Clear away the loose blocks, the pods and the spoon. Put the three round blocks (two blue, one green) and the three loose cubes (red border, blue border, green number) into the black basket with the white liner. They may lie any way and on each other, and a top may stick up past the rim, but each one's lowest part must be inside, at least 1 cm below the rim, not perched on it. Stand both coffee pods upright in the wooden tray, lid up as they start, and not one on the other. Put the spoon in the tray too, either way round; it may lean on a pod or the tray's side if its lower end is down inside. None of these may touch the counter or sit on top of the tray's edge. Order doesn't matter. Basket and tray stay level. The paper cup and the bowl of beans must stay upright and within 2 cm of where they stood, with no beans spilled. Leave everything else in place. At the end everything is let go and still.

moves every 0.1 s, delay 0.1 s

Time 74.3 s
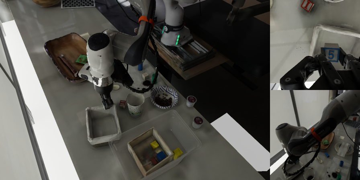C549 R466686387496600504540505408032e522581487

R505556476496517495490
R500553483496513496490
R499541488497508497490
R500531490497504497490
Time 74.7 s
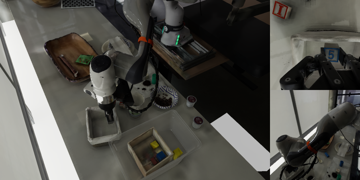C549 R468704381499600502525502403032e520593480

R501520491498502498490
R502513492498502498490
R502507493499502498490
R502504493499501497490
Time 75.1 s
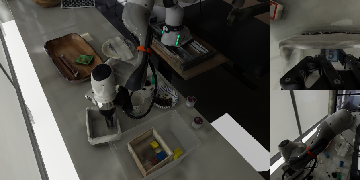C549 R467713380499600501523501403032e519599478

R503504496499500498490
R503505498500498498490
R503503499
R504503499500498498490
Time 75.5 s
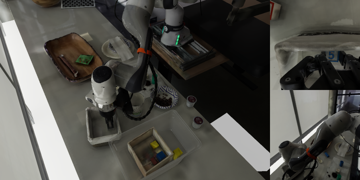C549 R467714380499600501523501403031e519600478

R504503499500498497490
R504503499500498497490
R504503499500498497490
R504503499500498497490
R503503499
R503503500
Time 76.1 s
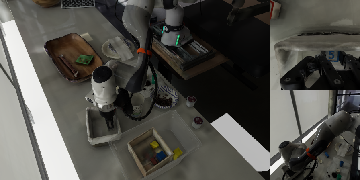C549 R467715380499600501524501403031e520601478

R503502500
R503502501
R503502501
R503502501
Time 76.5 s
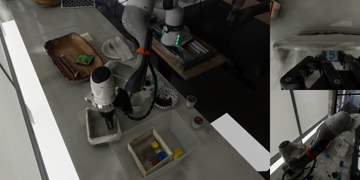C549 R467715380500600501525501403030e519601478

R502500501501501499517
R501498501501501499517
R501498501501501499517
R500495501500500500510
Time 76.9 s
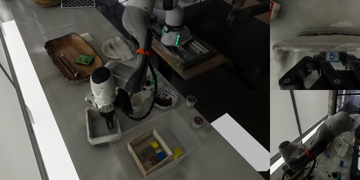C549 R468716380501600501524501403041e519602478

R499484500
R497473499
R497451501
R497431505
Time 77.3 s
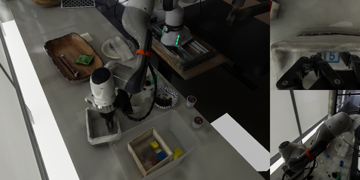C549 R467715379501600501525501403047e520601478

R503412512501501500511
R509402519501501499511
R526405531502501499523
R541413541502500499514
